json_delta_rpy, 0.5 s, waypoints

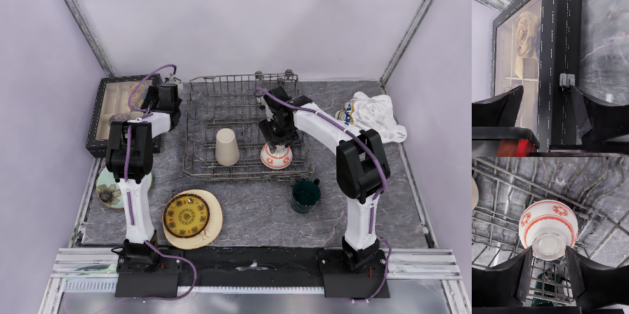R 369 -102 84, 28 13 -95, 42 -91 0, 51. L 551 364 72, 72 51 -47, 9 -74 -67, 76. Camera -171 9 950, 50 4 -87, 1 -100 -4

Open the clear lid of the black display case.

{"right": {"position": {"x": -0.3, "y": -0.3, "z": -13.0}, "rotation": {"roll": 0.3, "pitch": -0.9, "yaw": 0.1}, "grip": 0.19}, "left": {"position": {"x": 7.0, "y": 14.1, "z": 43.0}, "rotation": {"roll": 3.5, "pitch": -0.5, "yaw": 1.3}, "grip": 0.89}}
